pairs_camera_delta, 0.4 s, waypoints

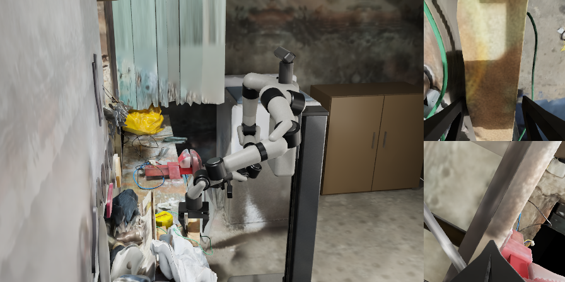R -40 192 1892, -91 34 -23, -7 -68 -73, 0. L -61 305 1494, 0 94 35, 100 -1 3, 58. Camera 814, 0 -94 -34

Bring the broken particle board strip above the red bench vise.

R: position x=-11 y=-7 z=+80 rotation rx=-0.1 ry=+3.8 rz=+7.4 | L: position x=+0 y=+0 z=+0 rotation rx=+0.0 ry=-0.1 rz=-0.1 grip=-1
